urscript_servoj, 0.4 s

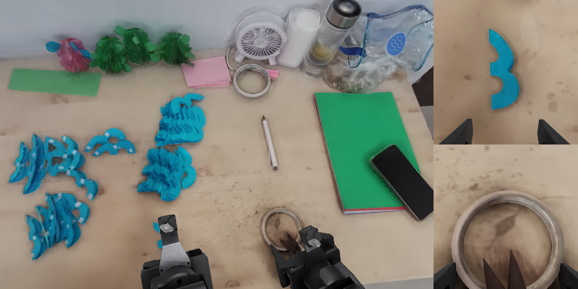R joints -15 2 14 -87 -8 10 56, 503 -72 17, 64 31 -70, 42 -91 -1, 75. L joints 59 -25 -89 98 45 89 -83, 461 160 81, 34 22 -92, 26 -96 -13, 48. Camera 458 98 666, 37 -2 -93, 1 -100 3
servoj([-0.2644, 0.0371, 0.2367, -1.5236, -0.1427, 0.1788, 0.9846]) # right
rq_move(64) # right
servoj([1.0337, -0.4405, -1.5470, 1.7149, 0.7772, 1.5538, -1.4530]) # left
rq_move(134) # left

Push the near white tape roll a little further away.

servoj([-0.2997, 0.0469, 0.2252, -1.4758, -0.1551, 0.1876, 0.9751]) # right
rq_move(63) # right
rq_move(132) # left
